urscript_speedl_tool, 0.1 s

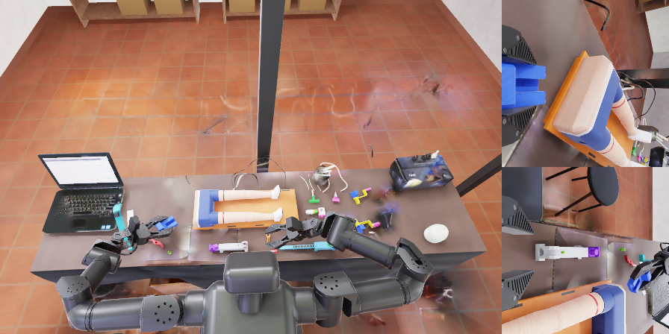R 76 1203 380, -76 65 -4, -5 0 100, 46. L -400 1270 477, 67 51 54, 63 -1 -78, 52. Camera 1339, 0 84 54, 100 0 0

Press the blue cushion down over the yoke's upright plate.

speedl(in_tool([0.000, 0.000, 0.000, 0.00, 0.00, 0.00]), a=5) # right
rq_move(143) # right
speedl(in_tool([0.116, 0.000, -0.064, 0.02, 0.02, 0.00]), a=5) # left
rq_move(159) # left
